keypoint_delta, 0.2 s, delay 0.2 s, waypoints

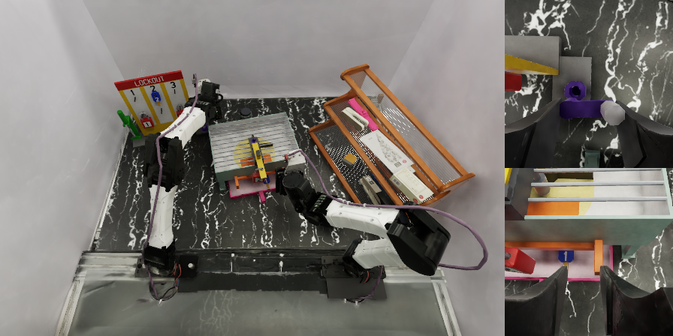R 90 844 475, -23 37 90, 97 5 23, 36. L -204 865 772, -24 66 71, 96 3 29, 57. Camera 962, -2 86 52, 100 2 0

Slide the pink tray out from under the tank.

R460546446505511498515505498 L497497509463492494541496518
